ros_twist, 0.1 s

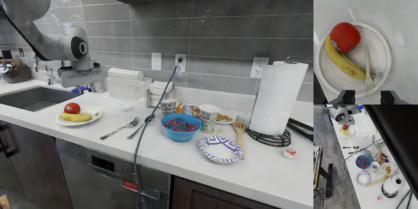R 498 386 155, 1 1 -100, 99 -13 1, 30. Camera 137 -371 400, 72 58 -38, 64 -77 1

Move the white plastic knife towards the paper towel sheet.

twist: {linear: {x: 0.009, y: 0.022, z: -0.013}, angular: {x: -0.02, y: 0.03, z: 0.12}}
gripper: {position: 0.030}
